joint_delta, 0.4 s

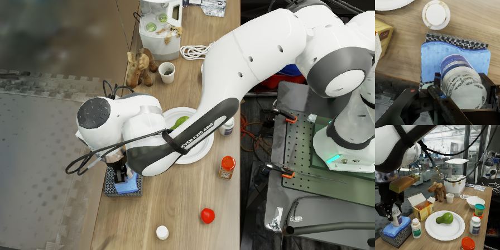R joints 16 38 12 -85 -10 123 5, 646 310 134, 1 0 -100, -43 90 -1, 47. Camera 387 543 1000, 12 -43 -89, -97 -26 0

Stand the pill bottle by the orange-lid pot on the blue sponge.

R499497501503508494498524
